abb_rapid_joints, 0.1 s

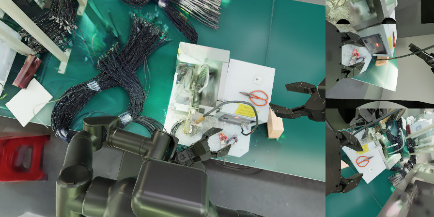R joints 92 -84 -110 -120 -59 53 55, 428 -341 255, 32 50 -80, 84 -54 0, 90. L joints 144 156 93 -125 52 27 48, 261 -225 72, 55 -73 -41, -79 -61 3, 66. Camera 155 27 992, 19 4 -98, 20 -98 0
T_ROB_R: MoveAbsJ [91.8,-83.8,-110.4,-120.3,-58.6,52.6,55.3], vmax, fine, tool0;
T_ROB_R: g_MoveTo 89.8;
T_ROB_L: MoveAbsJ [144.3,156.2,92.5,-125.1,51.7,26.7,47.8], vmax, fine, tool0;
T_ROB_L: g_MoveTo 66.0;

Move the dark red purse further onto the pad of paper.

T_ROB_R: g_MoveTo 89.6;
T_ROB_L: MoveAbsJ [141.4,150.3,88.2,-129.2,44.4,22.8,39.3], vmax, fine, tool0;
T_ROB_L: g_MoveTo 66.2;
